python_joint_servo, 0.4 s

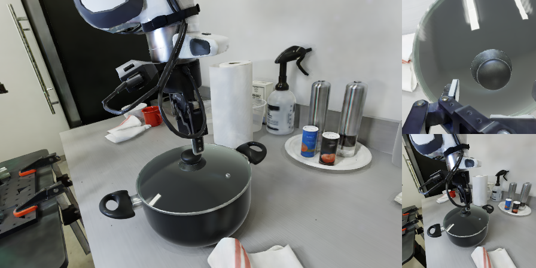R joints -19 19 -18 -124 9 143 -28, 458 -340 176, 0 0 -100, 27 96 0, 87. Camera 260 -671 372, 51 75 -42, 79 -60 -11
arm.servo_j([-0.332, 0.324, -0.314, -2.157, 0.157, 2.491, -0.489])
arm.gripper.move(0.087)

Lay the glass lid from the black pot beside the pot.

arm.servo_j([-0.342, 0.364, -0.301, -2.169, 0.178, 2.541, -0.506])
arm.gripper.move(0.088)
